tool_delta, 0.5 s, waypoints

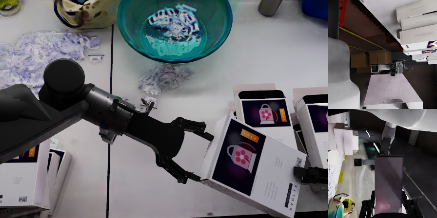R 237 530 96, -95 -28 11, 27 -96 -11, 48. L 67 497 119, 89 29 -35, 37 -1 93, 70. Camera 803, 1 92 39, 100 -1 0

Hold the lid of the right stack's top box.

R501501502500501500458 L498499494501500500501
